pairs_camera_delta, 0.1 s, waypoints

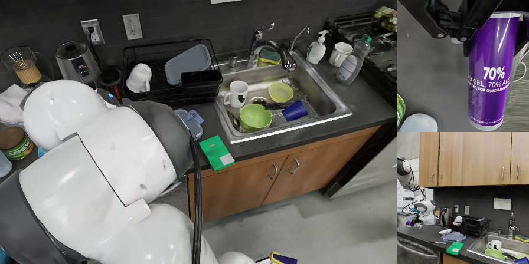R -466 119 814, -67 62 40, 35 74 -57, 47. Camera 927, 1 -61 -79

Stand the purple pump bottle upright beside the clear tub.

position x=-1 y=+1 z=+2 rotation rx=+0.4 ry=-0.3 rz=-0.5 grip=-40
